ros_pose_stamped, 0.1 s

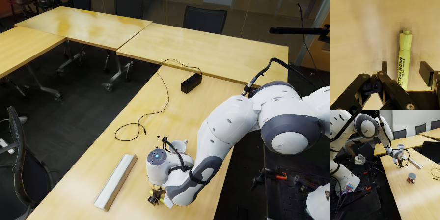R 633 64 23, -1 1 -100, 34 94 0, 54. Camera 488 425 976, 21 -68 -70, -96 -28 -2
pose: {position: {x: 0.6328, y: 0.0637, z: 0.0230}, orientation: {x: -0.174, y: -0.985, z: -0.002, w: 0.005}}
gripper: {position: 0.0544}

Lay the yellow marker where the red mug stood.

pose: {position: {x: 0.6385, y: 0.0642, z: 0.0180}, orientation: {x: -0.174, y: -0.985, z: -0.001, w: 0.001}}
gripper: {position: 0.0137}
